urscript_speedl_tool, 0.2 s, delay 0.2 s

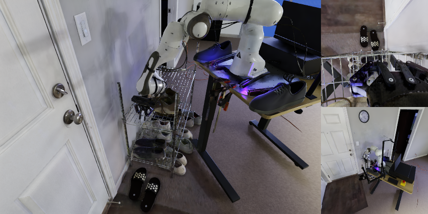R -125 855 949, -16 96 -24, -94 -7 32, 32. Camera 570, 0 62 78, 100 0 0

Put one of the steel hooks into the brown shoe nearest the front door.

speedl(in_tool([0.019, 0.005, 0.022, 0.03, 0.01, 0.01]), a=5)
rq_move(164)
